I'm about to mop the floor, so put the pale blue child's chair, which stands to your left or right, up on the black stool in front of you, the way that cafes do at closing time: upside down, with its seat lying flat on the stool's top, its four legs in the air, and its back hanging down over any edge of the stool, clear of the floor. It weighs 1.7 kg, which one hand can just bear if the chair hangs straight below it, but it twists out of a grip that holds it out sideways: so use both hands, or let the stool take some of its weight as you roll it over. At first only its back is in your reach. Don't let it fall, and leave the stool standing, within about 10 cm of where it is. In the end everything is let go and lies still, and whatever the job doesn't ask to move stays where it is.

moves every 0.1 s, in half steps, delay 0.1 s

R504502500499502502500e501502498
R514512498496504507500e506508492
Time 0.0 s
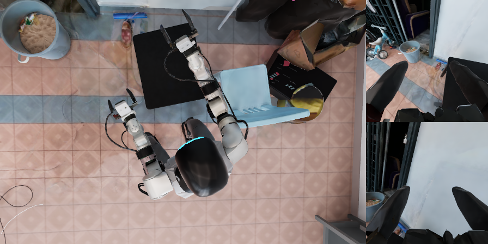C596 R508721328450481584585469544083e553729249 L452771262454538580587503549083e492740187

R533524497491510513500e513516484
R553536493486516522500e520524474
R571546489481522528500e524530465
R591558484477528536500e530532455
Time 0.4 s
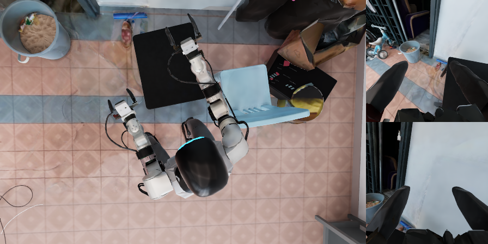C596 R516728326459484590591481538083e556732245 L452771262454538580587503549083e492740187

R609568475472534542500e536534447
R625578465470540545500e541532438
R638584453467546546500e542528430
R650592439465552547500e544522422
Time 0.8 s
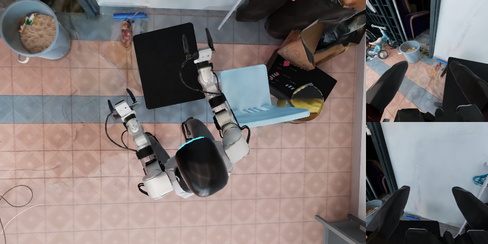C596 R537744320484496599598509516083e563738234 L452771262454538580587503549083e492740187

R661596422463558546500e545516415
R663598404459562546500e546506409
R663596383458566544500e544498405
R656592366457566541500e542488405
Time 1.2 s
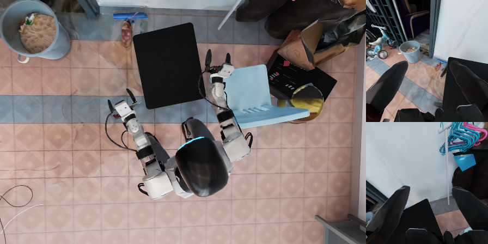C596 R566763303519523595591533474083e571739218 L452771262454538580587503549083e492740187

R648584351456568538500e539478405
R634572342457566536500e535468408
R618560334459564533500e531460413
R601546332459562528500e526456419
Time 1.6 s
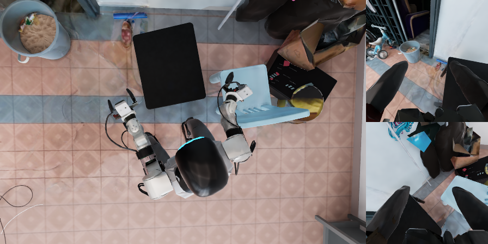C596 R590777275545554571564537432083e578735202 L452771262454538580587503549083e492740187

R584532334460560525500e522452426
R568520344463554524500e516450434
R555510357468548519500e511450443
R541504375471542517500e508454453
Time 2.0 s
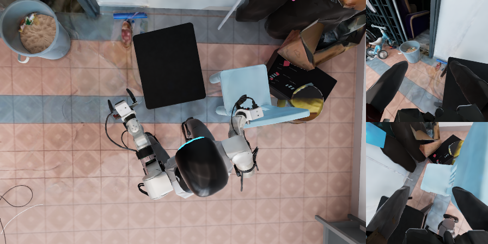C596 R602782248554574540532526409083e581727190 L452771262454538580587503549083e492740187

R531498395474534511500e506460462
R525496416480526508500e504468471
R519494440486518502500e502476479
R516496463492510498500e502484487
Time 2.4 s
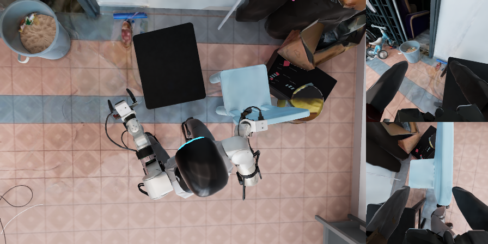C596 R604782235552582523516518403083e582722185 L452771262454538580587503549083e492740187

R516496477495506497500
R515498479495502497500
R517496480494502495500
R517496480494502495500
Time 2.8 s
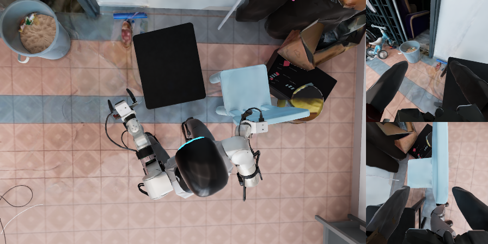C596 R604782235552583522514518403083e582721185 L452771262454538580587503549083e492740187

R516496481494502495500
R514496487496500495500
R509496491
R505498494
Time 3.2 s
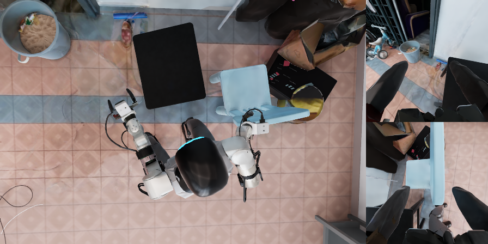C596 R606781233553582520514515402083e582721184 L452771262454538580587503549083e492740187

hold
hold
hold
R493510496501500494500
R488520494501500489500
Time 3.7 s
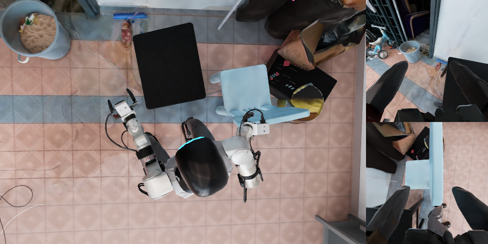C596 R606781232555581520514515402083e581722184 L452771262454538580587503549083e492740187

R479540489502498483500
R474550489503496477500
R481562488502496483500
R491560491499496488500
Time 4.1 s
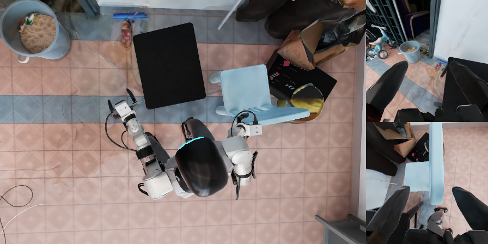C596 R602789231562575523516516403083e575726186 L452771262454538580587503549083e492740187

R499540493e493520519 Le500500500
R499522493
R502524496
R498534499
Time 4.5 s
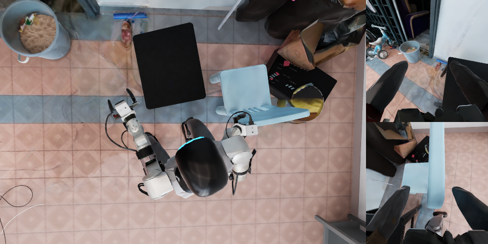C596 R602795231564573523518515403083e573730189 L452771262454538580587503549083e492740187

R501536498500502504500
R505530496
R502524496
R503522499
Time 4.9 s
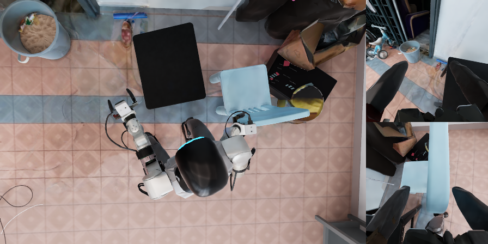C596 R603800231563574523518515403083e572732192 L452771262454538580587503549083e492740187

R503520499
R503520499
R501518498
R501514498
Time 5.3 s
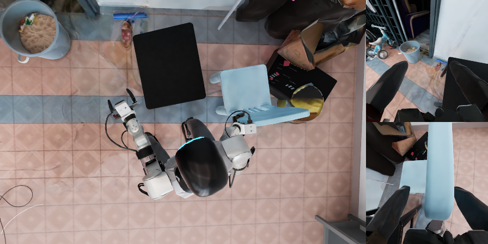C596 R604803232563574523518515403083e572734194 L452771262454538580587503549083e492740187

R499510497499500502460
R498506499499500502460
R497504501499500502460
R496504500498500504460
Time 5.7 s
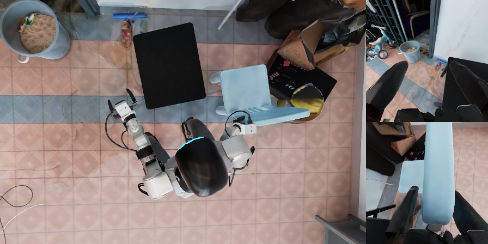C596 R605804231563574523518515403038e572734195 L452771262454538580587503549083e492740187

R496504500499500502462
R495504502501500503472
R495504502501500503472
R494502504501500503472
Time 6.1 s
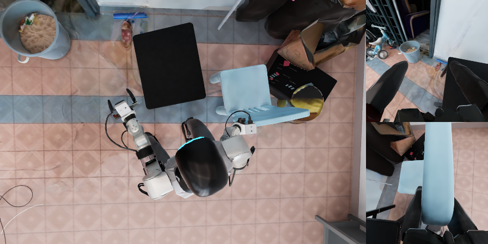C596 R605804231563574522517515403029e572734195 L452771262454538580587503549083e492740187

R495502502
R495502502
R495502502
R495502502
R495502502
R495502502
R495502502
R496502503
R496502503
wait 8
R501496503497498501490
R504488506
R512476513494498499490
R523462516494498495490
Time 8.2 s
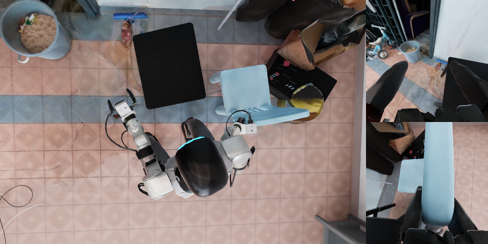C596 R603804231560577520516513402029e574733194 L452771262454538580587503549083e492740187

R540446523493496492490
R550434525492496489490
R557428529493498487490
R558428527491502487490
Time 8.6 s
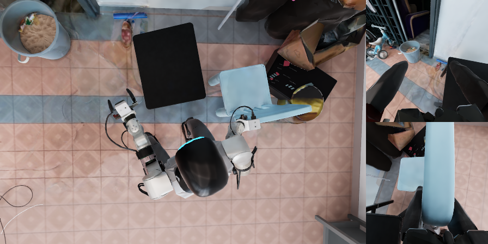C596 R606797235558580518521506402029e579730194 L452771262454538580587503549083e492740187

R563426530492502485490
R568426530492500485490
R571428527492500485490
R575430529493500483490
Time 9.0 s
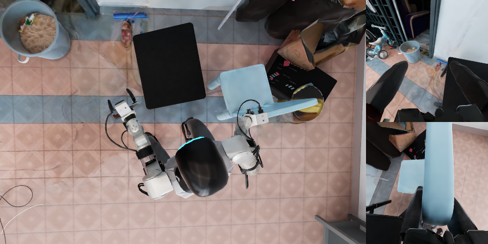C596 R612788241558580514525499403029e587727196 L452771262454538580587503549083e492740187

R576432532491500482490
R579432534489500481490
R582436533490500479490
R585438532489500478490
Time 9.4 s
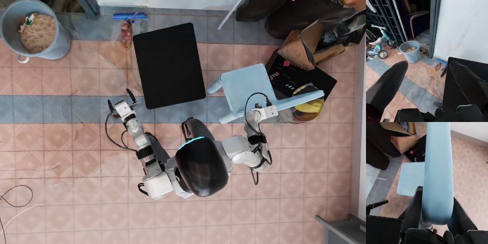C596 R619781247559580513531492405029e594723201 L452771262454538580587503549083e492740187

R584442529489502478490
R579446525490502479490
R572452517492504480490
R567454514495504479490e510492521
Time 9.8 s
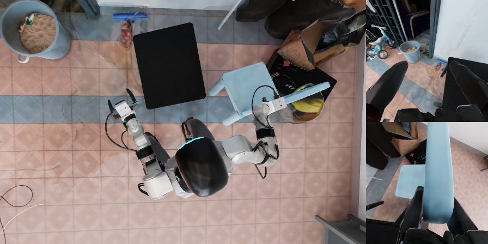C596 R626777252560579511535486407029e598720206 L452771262454538580587503549083e492740187

R561456513495506479490e505498516
R559456508495506479490
R558458505495506479490
R553460502497506480490
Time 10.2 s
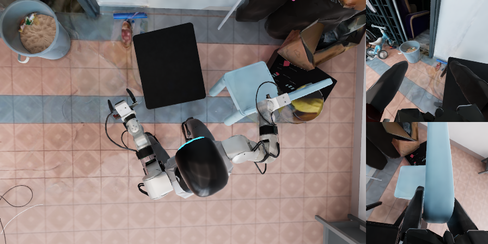C596 R629776255561579511537484409029e598720209 L452771262454538580587503549083e492740187

R553460502497508479490
R554458500496508478490
R555458503496508478490
R550460499497508480490e501500507
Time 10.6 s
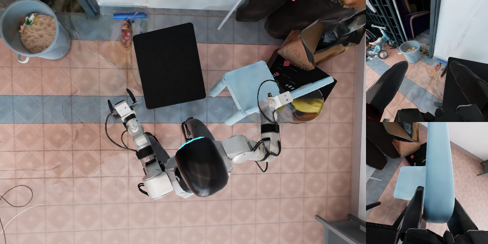C596 R631775257561578511538482409030e599720210 L452771262454538580587503549083e492740187

R547462495497508480490e499500502
R545462491499508479490
R542462492497508479490
R542464492499510479490
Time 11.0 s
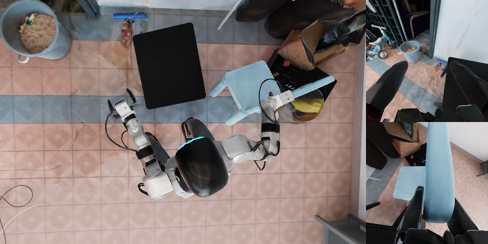C596 R632775257561578510538482409030e598720211 L452771262454538580587503549083e492740187

R542464492498510481490
R539466493498510481490
R529474497500506487490
R515484501502502492490
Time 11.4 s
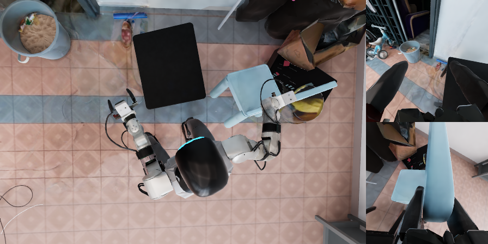C596 R637771255568574506532477408030e598720211 L452771262454538580587503549083e492740187

R503494508
R497498510
R497498510
R496500507
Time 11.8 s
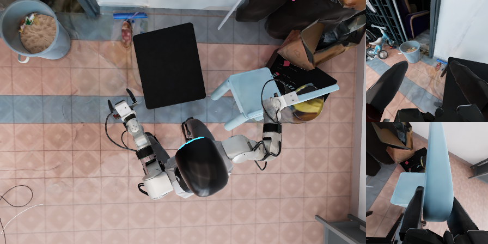C596 R637771255569573506532477408030e599719211 L452771262454538580587503549083e492740187

R496500507
R495500504
R496502503
R496502503
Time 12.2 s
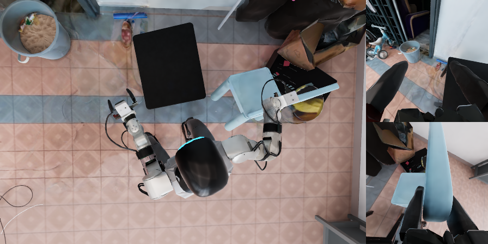C596 R637770255569572506533477408030e599719211 L452771262454538580587503549083e492740187

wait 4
R499506502502498496508
R500510504504498493500
R502518505506492483500
R499532502508490479500
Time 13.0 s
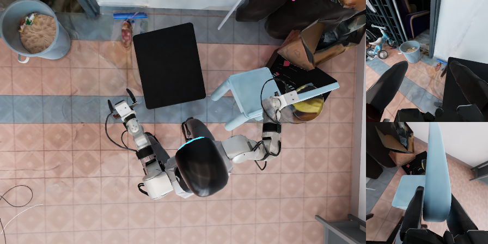C596 R639769257574567509531479407029e598721211 L452771262454538580587503549083e492740187

R498544499508486475500
R493554501508482475500
R488560501506480476500
R487556498504482479500
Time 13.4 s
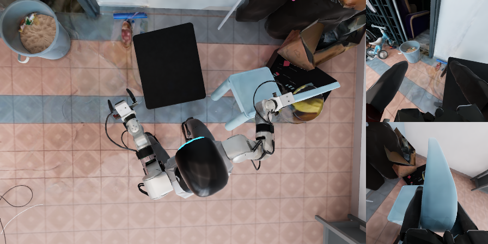C596 R642772258585549519531481407029e594726211 L452771262454538580587503549083e492740187

R483552498501484485500
R481554493496486491500
R480554495495486493500
R476558494494486495500
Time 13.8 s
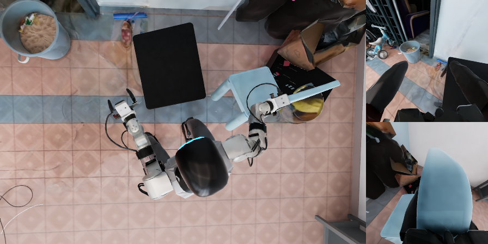C596 R644774259591534525533482407029e589731214 L452771262454538580587503549083e492740187

R474556494493486501500
R472556493490488502500
R472554497492488503500
R471552496491490504500
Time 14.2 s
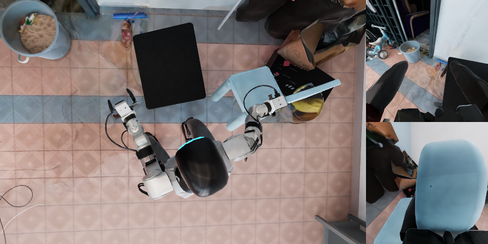C596 R644776259592526529534482408029e586733218 L452771262454538580587503549083e492740187

R473546495489490508500
R472542497488490510500
R470540501489492512500
R470540501489492512500
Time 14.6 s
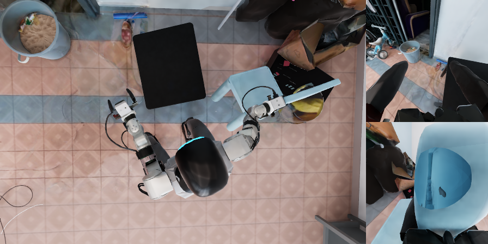C596 R644777259592525529534481408029e584734220 L452771262454538580587503549083e492740187

R470540501489492512500
R477534502490492511500
R481526502493494510500
R484524501494496508500
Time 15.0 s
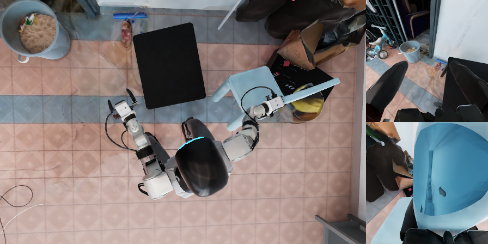C596 R643779258592526530536480409029e584734220 L452771262454538580587503549083e492740187

R484524501494496508500
R485522499496496507500
R485520499496496507500
R485520499496496507500
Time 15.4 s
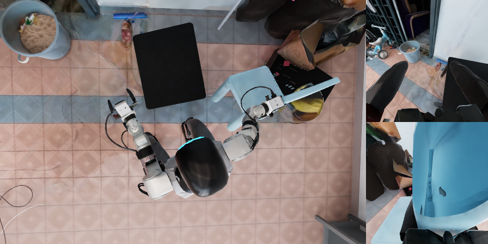C596 R642779259591527531537480409029e584735220 L452771262454538580587503549083e492740187

R487520500495498506500
R487520500495498506500
R488518501495498506500
R491512500
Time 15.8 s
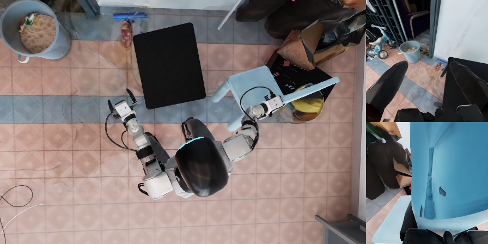C596 R642780259591528531537480409029e583735220 L452771262454538580587503549083e492740187

R491512500
R494510499
R494508499
R494508499
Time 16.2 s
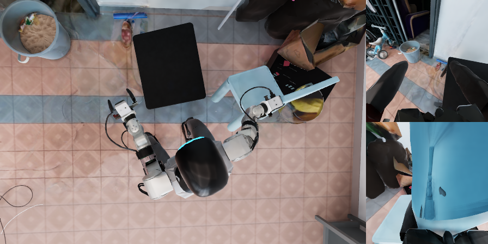C596 R641781259590529531538479410029e583735220 L452771262454538580587503549083e492740187

R494508499
R496508500
R496506500
R496506500
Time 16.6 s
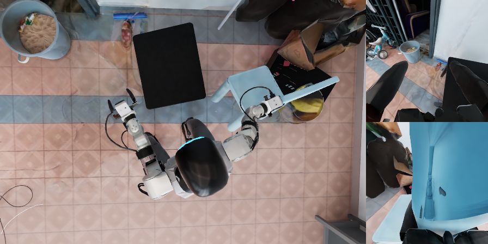C596 R641781259590530531538479410029e583735220 L452771262454538580587503549083e492740187

R496506500
R496506500
R496504500
R496504500
R497504501
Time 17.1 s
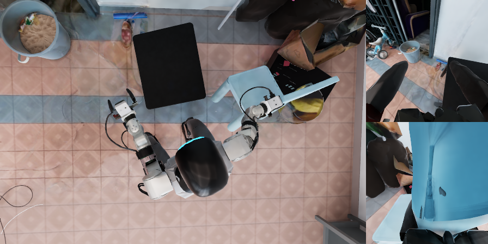C596 R641781259590530531538479410029e583735220 L452771262454538580587503549083e492740187

hold
R498504499
hold
hold
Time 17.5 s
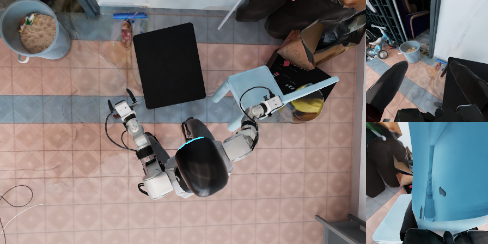C596 R641782259590530531538479410029e583735220 L452771262454538580587503549083e492740187

R497502501500500500490
hold
hold
hold
hold
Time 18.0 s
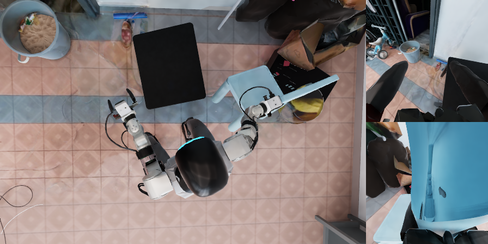C596 R641782259590530531538479410028e583735220 L452771262454538580587503549083e492740187

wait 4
R501496503
R503492508
R504482518500496500490
R508470524
R510456534502496496490
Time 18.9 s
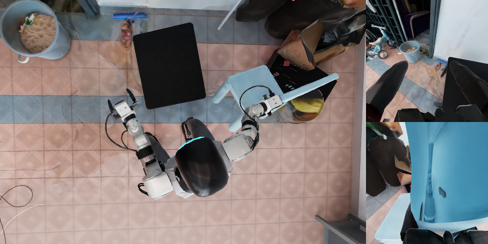C596 R640781261589533533541478411028e585734219 L452771262454538580587503549083e492740187

R513444540505498494490
R520426548510498489490
R527410557514498487490
R534394566515498483490
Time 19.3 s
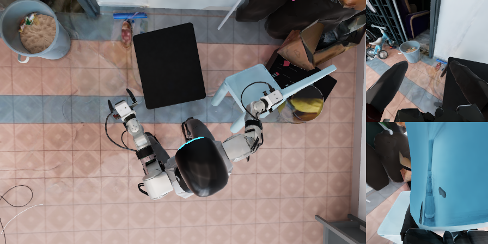C596 R638779266585539535547475415028e588731218 L452771262454538580587503549083e492740187

R540380572519498480490
R546366573523500476490
R550356575526502475490
R546374555526506475490
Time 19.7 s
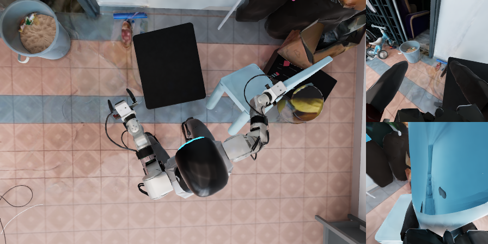C596 R639772275582541539552473419028e592728220 L452771262454538580587503549083e492740187

R545372557528506476490
R546366564528504476490
R547354575526502475490
R542370559528504476490
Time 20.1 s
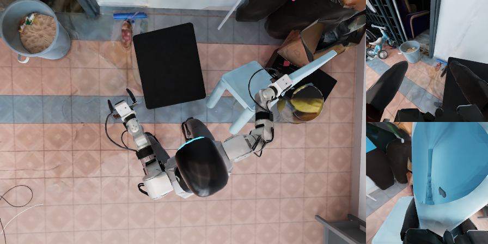C596 R642764282582540541553471420028e595724224 L452771262454538580587503549083e492740187

R541366561530504477490
R540364563530502477490
R541352575528500476490
R538370553528504476490
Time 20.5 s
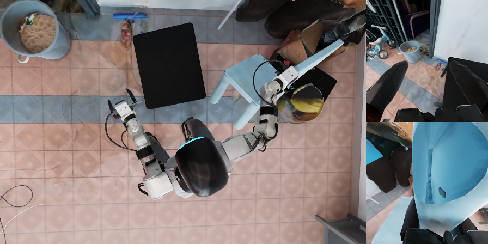C596 R643757289581539544556471422028e596721228 L452771262454538580587503549083e492740187

R539366551530506477490
R537366550528504476490
R535366554528504476490
R535366551530504477490
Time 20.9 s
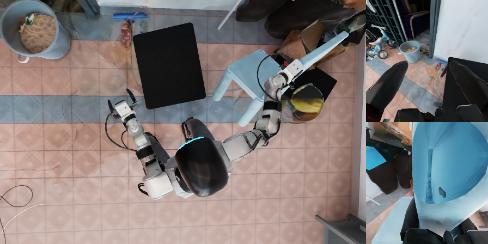C596 R645752294580538545557471423028e597718233 L452771262454538580587503549083e492740187

R534370544530504477490
R530374542529504474490
R529382531529506474490
R530388524528506476490
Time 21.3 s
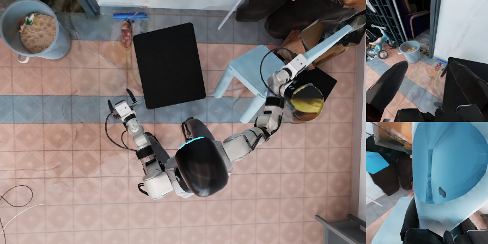C596 R646749298580538547558472423028e596716235 L452771262454538580587503549083e492740187

R529390522528506476490
R528388523529508474490
R528386525531508475490
R525384526533506474490
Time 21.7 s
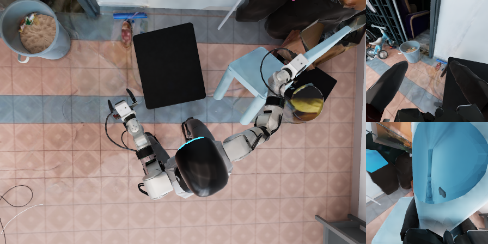C596 R647748298580538546558470424028e596715236 L452771262454538580587503549083e492740187

R521394524531506478490
R520406523528504481490
R515424519523502485490
R511442514518502487490
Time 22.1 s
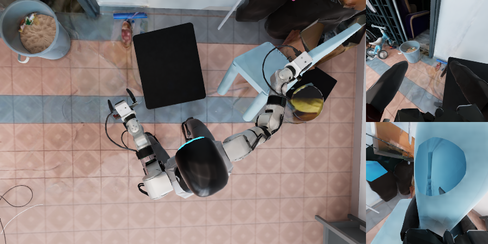C596 R649740300583530547555473421028e597714237 L452771262454538580587503549083e492740187

R506458510513502491490
R504472506510502494490
R503486504
R501492503
